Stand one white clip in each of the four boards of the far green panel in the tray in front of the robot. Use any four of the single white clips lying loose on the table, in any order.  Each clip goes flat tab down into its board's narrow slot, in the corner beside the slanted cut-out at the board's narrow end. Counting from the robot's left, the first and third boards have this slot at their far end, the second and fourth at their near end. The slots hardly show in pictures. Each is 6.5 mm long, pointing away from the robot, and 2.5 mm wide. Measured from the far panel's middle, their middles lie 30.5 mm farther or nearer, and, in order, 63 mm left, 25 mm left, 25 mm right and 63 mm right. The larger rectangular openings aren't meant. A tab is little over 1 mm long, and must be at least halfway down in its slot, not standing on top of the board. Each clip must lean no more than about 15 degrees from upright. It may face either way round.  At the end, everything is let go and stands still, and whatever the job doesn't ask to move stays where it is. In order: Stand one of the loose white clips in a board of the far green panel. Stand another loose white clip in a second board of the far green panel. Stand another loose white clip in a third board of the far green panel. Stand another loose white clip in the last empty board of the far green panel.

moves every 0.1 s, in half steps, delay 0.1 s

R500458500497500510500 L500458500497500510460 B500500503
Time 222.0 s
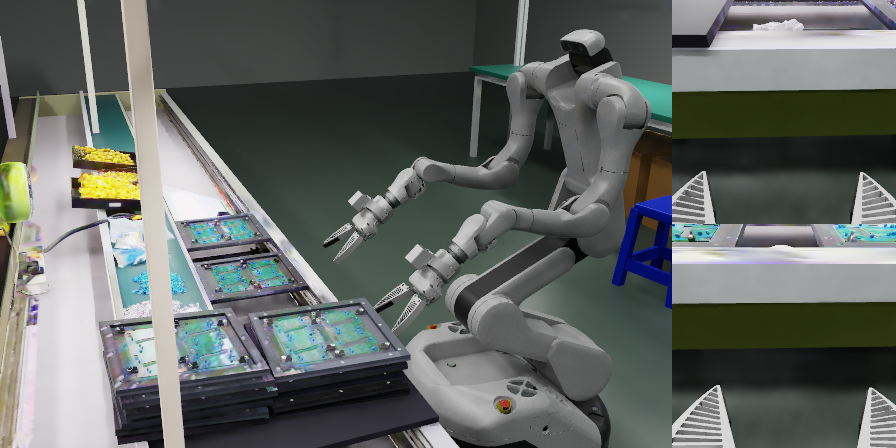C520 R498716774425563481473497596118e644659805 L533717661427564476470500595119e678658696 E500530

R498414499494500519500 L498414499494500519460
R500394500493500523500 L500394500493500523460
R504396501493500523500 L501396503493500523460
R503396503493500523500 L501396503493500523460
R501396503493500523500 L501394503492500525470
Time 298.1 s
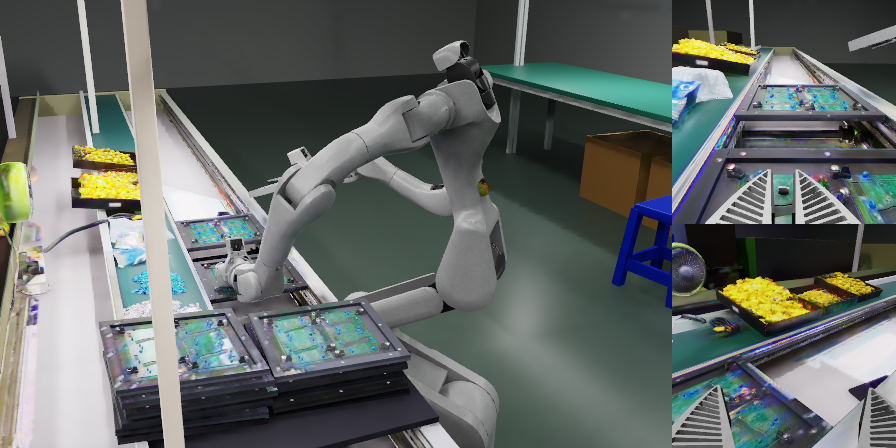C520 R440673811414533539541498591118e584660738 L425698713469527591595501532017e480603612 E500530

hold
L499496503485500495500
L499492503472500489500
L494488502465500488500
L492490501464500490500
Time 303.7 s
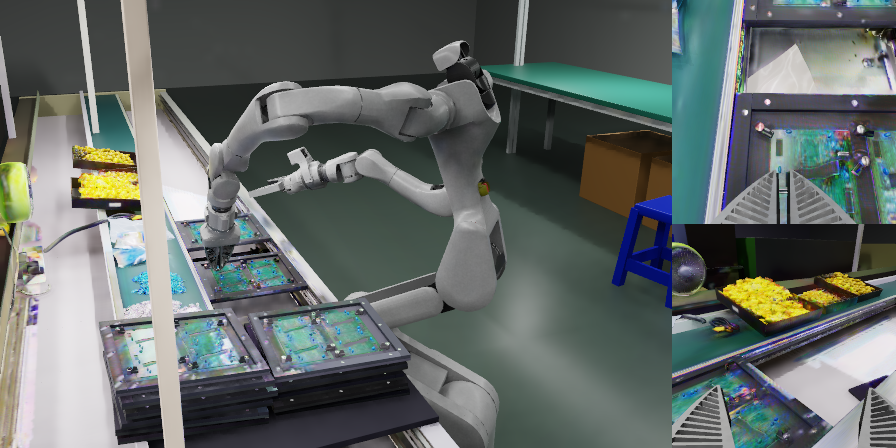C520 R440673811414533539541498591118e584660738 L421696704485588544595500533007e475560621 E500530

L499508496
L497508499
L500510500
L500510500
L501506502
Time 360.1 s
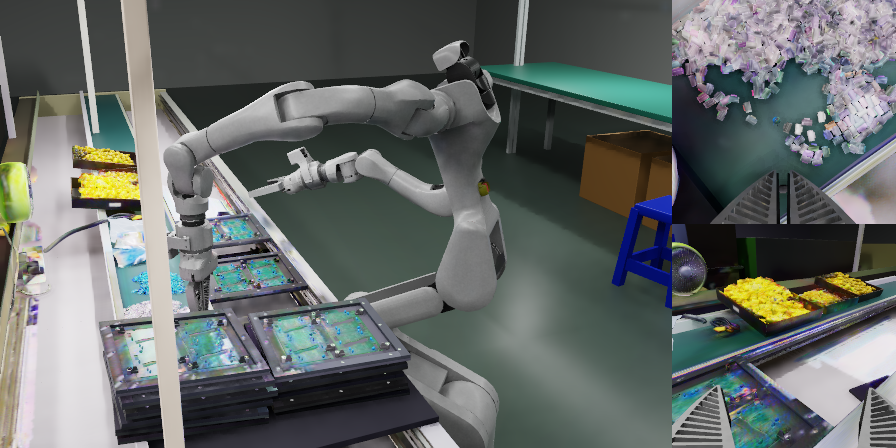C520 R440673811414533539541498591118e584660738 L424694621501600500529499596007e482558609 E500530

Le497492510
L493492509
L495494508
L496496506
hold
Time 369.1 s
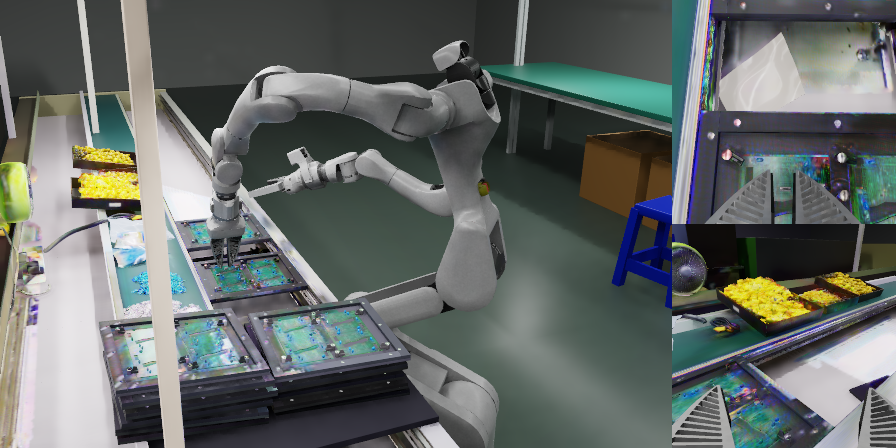C520 R439673811414533539541498591118e584660738 L424698714492596525595499533017e473556646 E500530

L503504503491502499500
L506504498
hold
hold
hold
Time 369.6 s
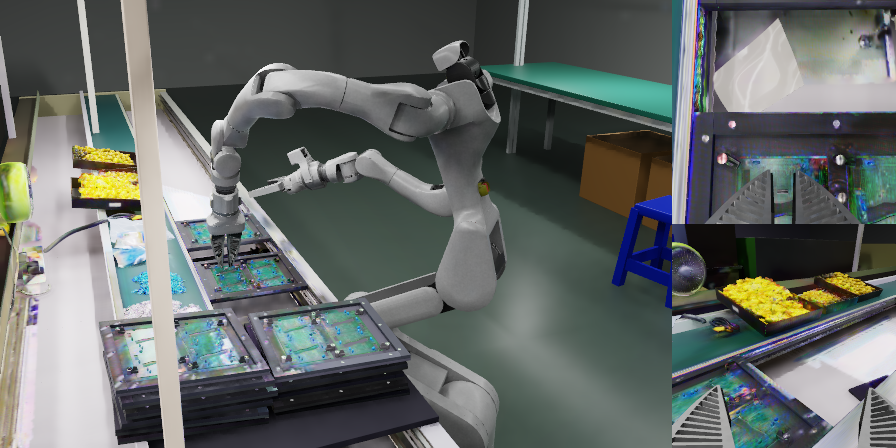C520 R440673811414533539541498591118e584660738 L425699715493597522595500532017e473556654 E500530

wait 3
L500502500
hold
L499502503499498498500
L499502503
L501502504
L503500503
L501500504500500500483
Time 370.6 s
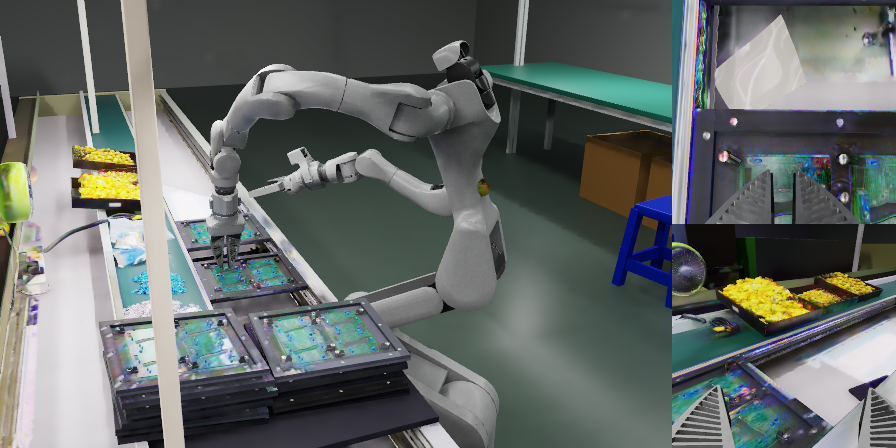C520 R440673811414533539541498591118e584660738 L425700715493598521595500533017e473557655 E500530

L501500504500500500483
L501500504500500500494
L501500502500500500494
L500500500500500500494
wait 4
L499490498
L500480496
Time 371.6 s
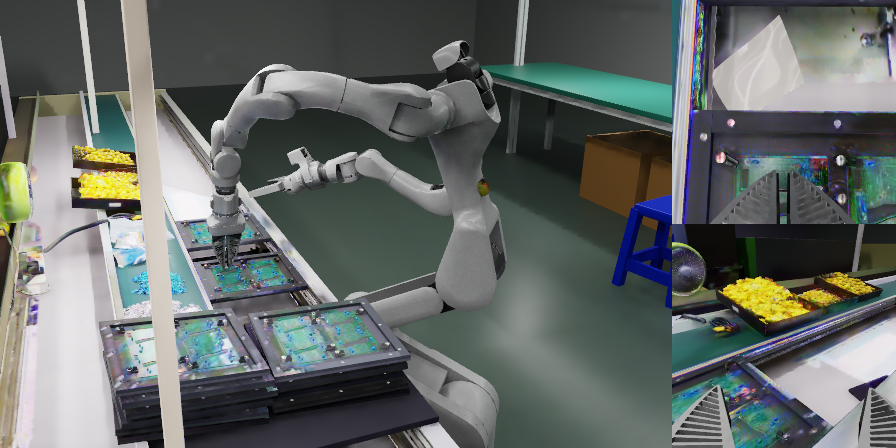C520 R440673811414533539541498591118e584660738 L425699715493598521595500532007e473556653 E500530

L501476491507500502494
L500480485512500504494
L498488458516500507494
L500492435516500507494
L502494439515498505494
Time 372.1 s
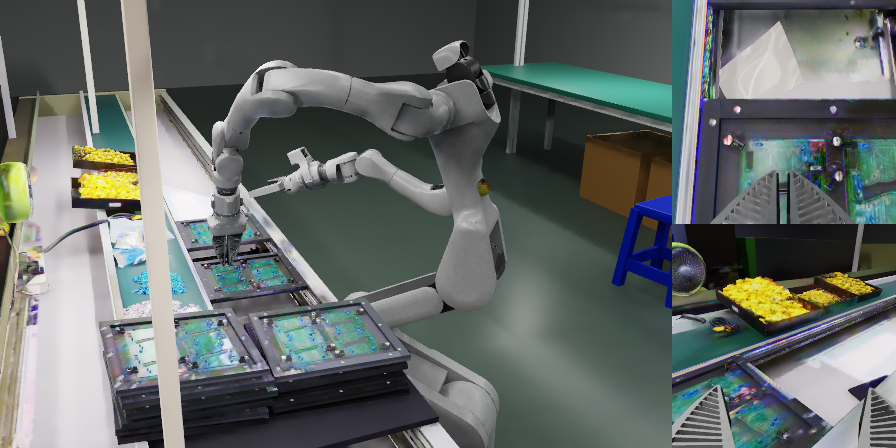C520 R440673812414533539541498591118e584660738 L427696707491595529595500531007e474553640 E500530

L501490444515498505494
L503492437517498504494
L503492443515498505494
L503492454514498503494
L502490463512500504494
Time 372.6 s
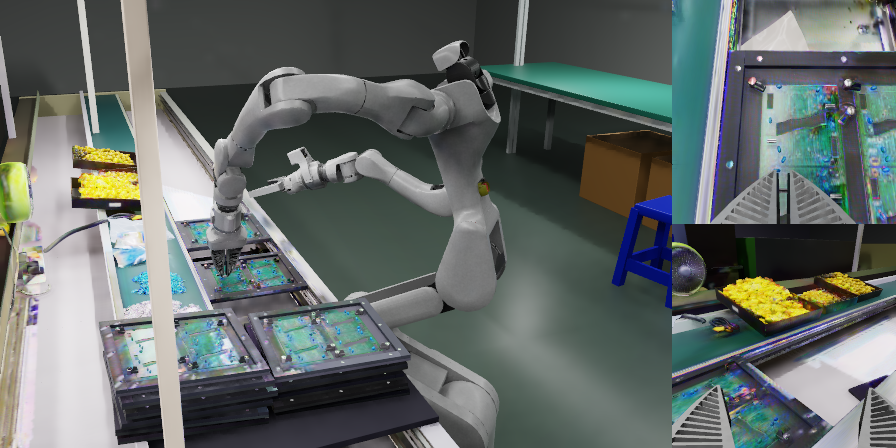C520 R440673812414533539541498591118e584660738 L427696692487591539595500532007e478554618 E500530

L503492464510500503494
L502492473510500503494
L503494480509500501494
L502496484507500502494
L500500489
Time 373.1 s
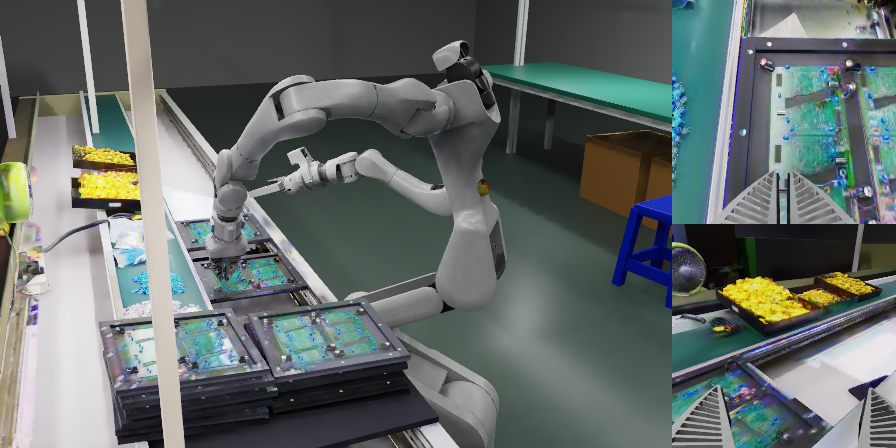C520 R440673812414533539541498591118e584660738 L428695684485588544595500532007e483556607 E500530

L502504495e507516480
L502506495e506516483
L508512493
L507512495
L503510501
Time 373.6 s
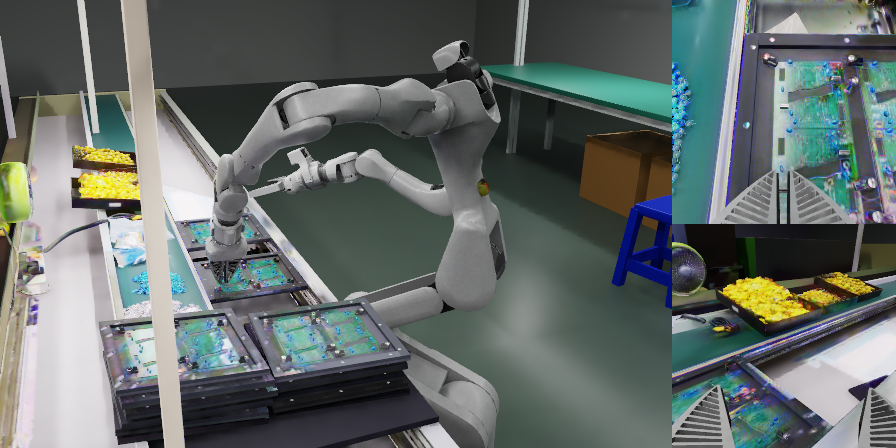C520 R440673812414533539541498591118e584660738 L428697683484588545595500532007e484558604 E500530

L501508502
L501504502
hold
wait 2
L498500501
L498502501
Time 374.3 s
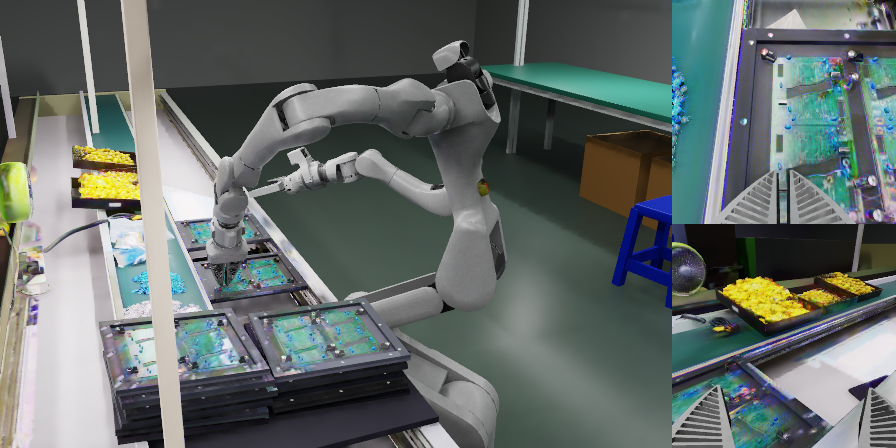C520 R440673812414533539541498591118e584660738 L428698683485588545595500532007e484559604 E500530

hold
L500502500
L498502501
L498504501
hold
L500502500
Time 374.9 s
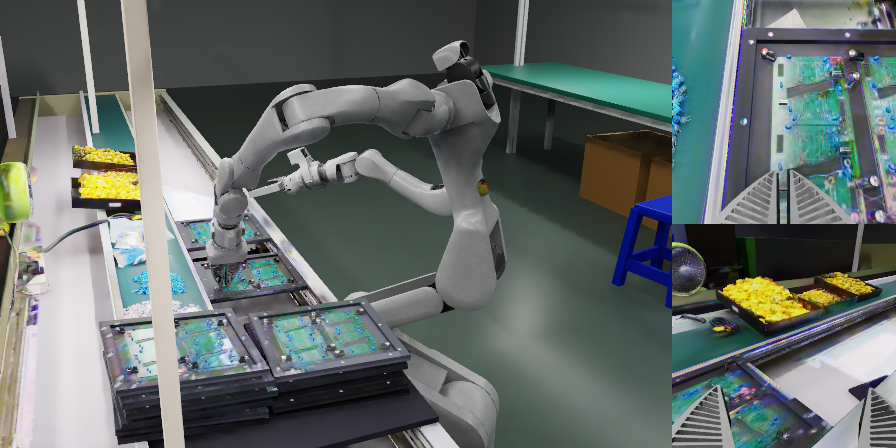C520 R440673812414533539541498591118e584660738 L428699683485588545595500532007e483559605 E500530

L500502500
L500504500
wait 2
L500502500
L498504501
L500502500
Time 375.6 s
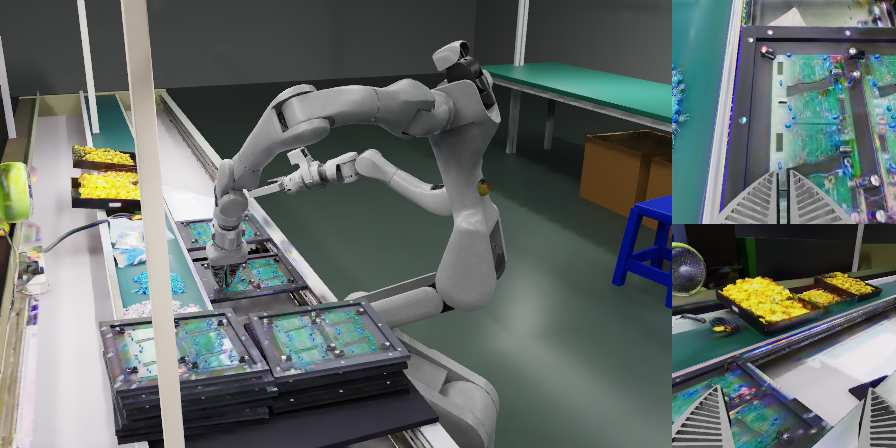C520 R440673812414533539541498591118e584660738 L428699683485588546595500532007e483560605 E500530

hold
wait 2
L499500498499500498514
L499500498499500498508
L502502499500500500506
hold
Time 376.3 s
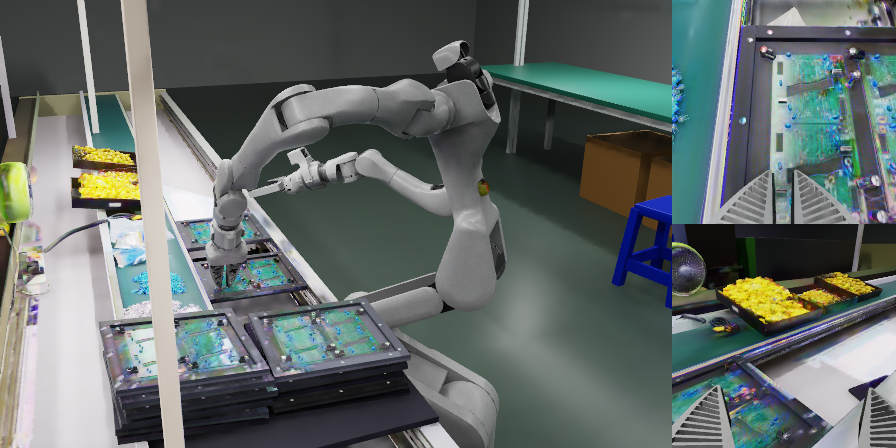C520 R440673812414533539541498591118e584660738 L428699683485588545595500532014e483560605 E500530

hold
hold
L500492500
L500484500
L501472502
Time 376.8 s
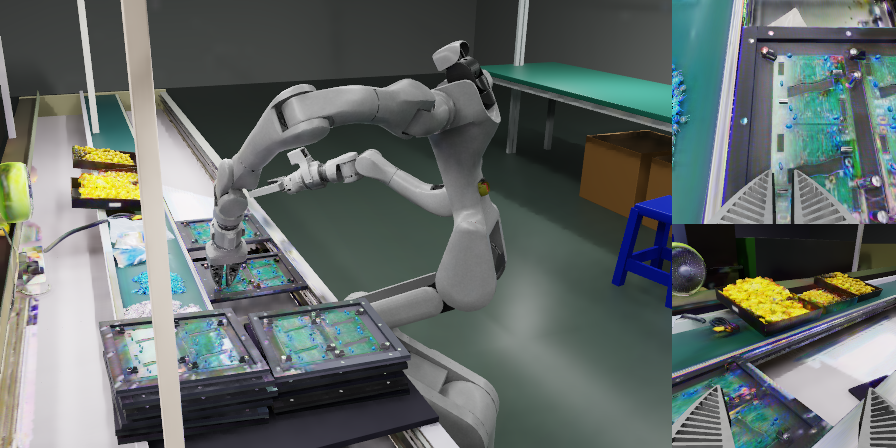C520 R440673812414533539541498591118e584660738 L428698683484588545595500532014e483559605 E500530

L501466504
L501476504
L503492503
L505500502
L505500502
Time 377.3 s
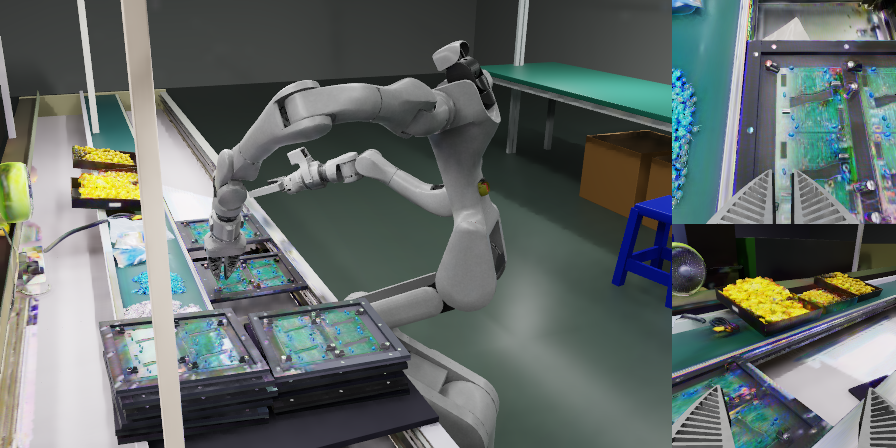C520 R440673812414533539541498591118e584660738 L427694683484588545595501532014e485557604 E500530

L504500500
L504502500
L504500500
hold
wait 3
L502484484512506502526
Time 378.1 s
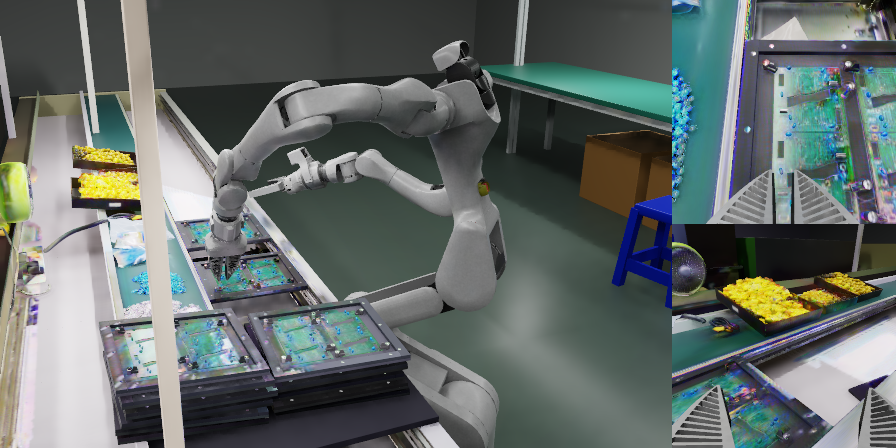C520 R440673812414533539541498591118e584660738 L428694683484588545595500532014e487559600 E500530

L505468468524512508526
L495470450532514511514
L492478443534512510500
L492490458522506506500
L493494460519506505500
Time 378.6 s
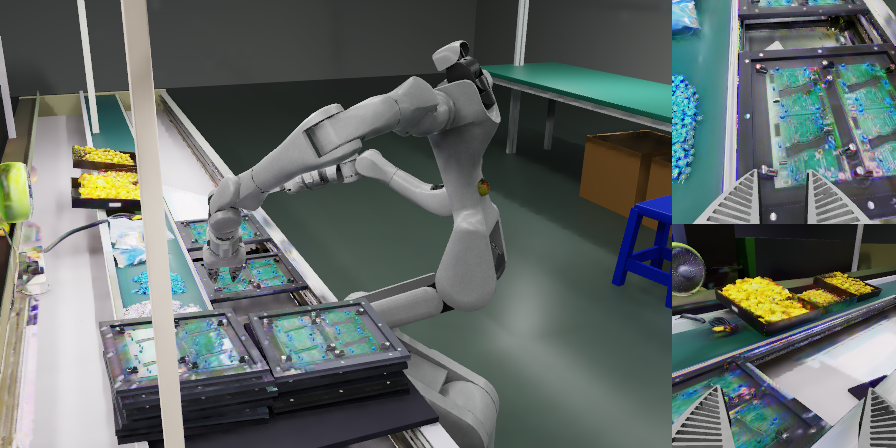C520 R440673812414533539541498591118e584660738 L430690672487576564598499521039e497568588 E500530

L498496456522510506500
L501504448519508505500
L505506468512504502500
L505508474509504501500
L503502475510506503500
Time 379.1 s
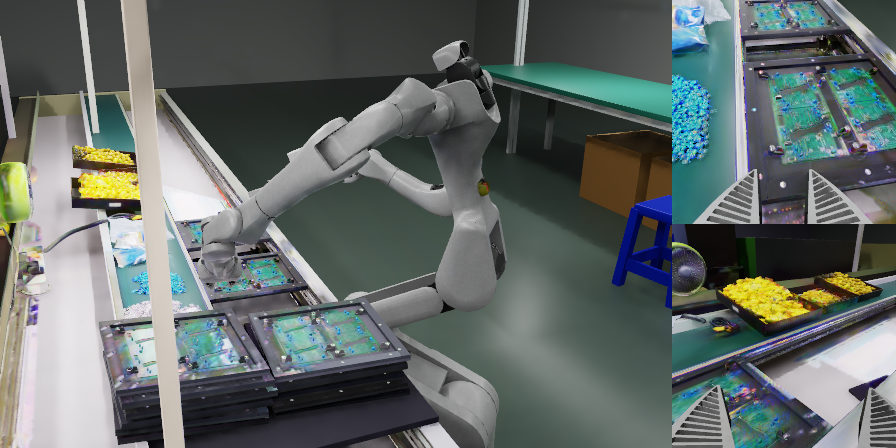C520 R440673811414533539541498591118e584660738 L430689663488565575599500516039e497574587 E500530

L504508473507506502500
L505508479507506502500
L505506485504504500500
L508510486504504500500
L503502490
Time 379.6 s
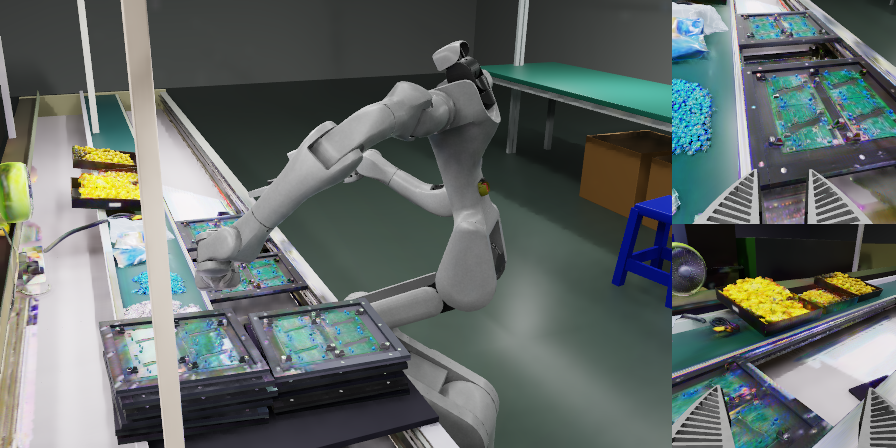C520 R440673811414533539541498591118e584660738 L430689658490559580599500513039e493577590 E500530

L506506489503504501500
L503502490504504500500
L501502491
L504506494
hold
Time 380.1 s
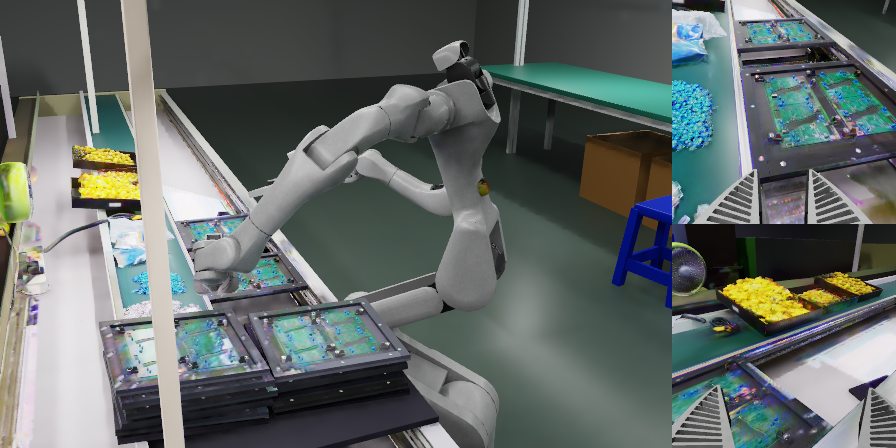C520 R440673811414533539541498591118e584660738 L431690656492558581599499511039e491580592 E500530

hold
hold
hold
hold
hold
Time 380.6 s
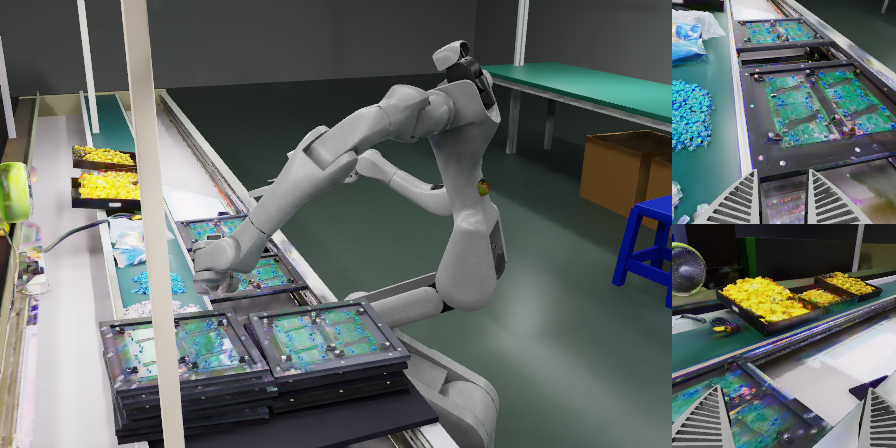C520 R440673811414533539541498591118e584660738 L431690656492558581599500510039e491580592 E500530

hold
hold
hold
hold
hold
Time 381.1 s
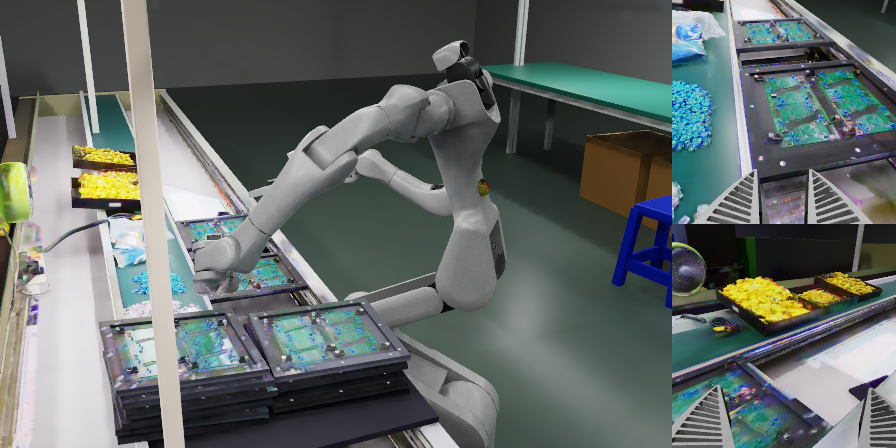C520 R440673811414533539541498591118e584660738 L431690656492558581599500510039e491580592 E500530

hold
hold
hold
hold
hold
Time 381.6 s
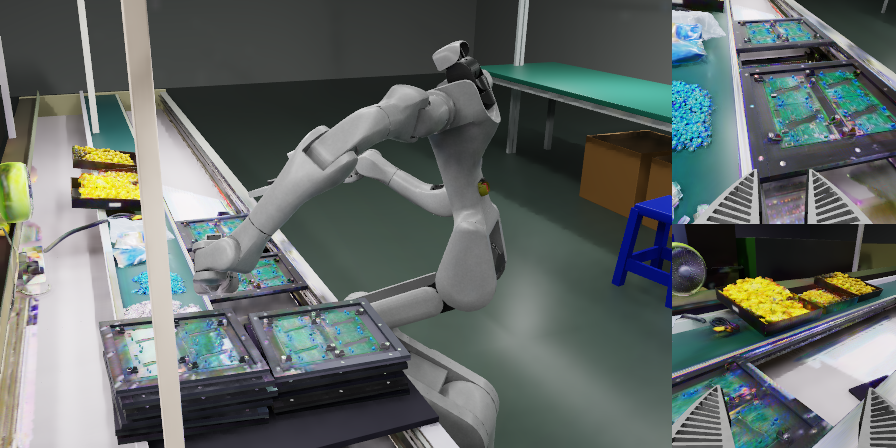C520 R440673811414533539541498591118e584660738 L431690656492558581599500510039e491580592 E500530

done
